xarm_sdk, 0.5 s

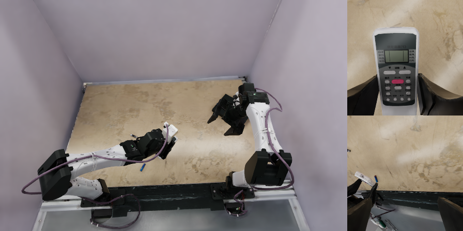R 244 -250 212, 25 40 -88, -43 -77 -47, 94. L 204 2 117, 55 -53 -64, -72 -69 -5, 54. Camera -182 -33 945, 56 -1 -83, -5 -100 -2
right.set_servo_cartesian([243.7, -249.6, 211.8, -151.9, -1.3, -29.6])
right.set_gripper_position(847)
left.set_servo_cartesian([203.6, 2.2, 116.9, -175.3, -49.9, -49.8])
left.set_gripper_position(486)

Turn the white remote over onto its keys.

right.set_servo_cartesian([223.2, -182.0, 205.0, -142.7, 27.3, -21.2])
left.set_servo_cartesian([186.7, -8.0, 149.8, -135.4, -64.4, -99.7])
left.set_gripper_position(124)
